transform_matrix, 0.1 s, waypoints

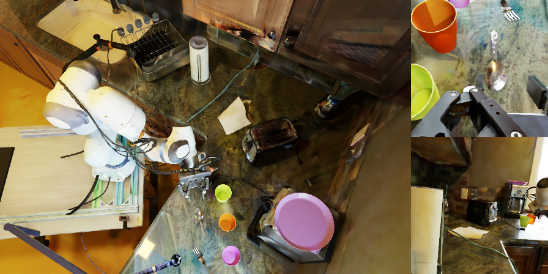R 379 -235 105, 13 -70 -70, -98 -18 0, 57. Camera 375 -519 1281, 5 45 -89, 100 -7 2
matrix: 0.124 -0.983 0.134 0.379 -0.687 -0.182 -0.703 -0.235 0.716 -0.005 -0.698 0.105; gripper: 0.057

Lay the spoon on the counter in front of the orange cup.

matrix: 0.127 -0.984 0.128 0.375 -0.684 -0.181 -0.707 -0.234 0.718 0.002 -0.696 0.109; gripper: 0.056
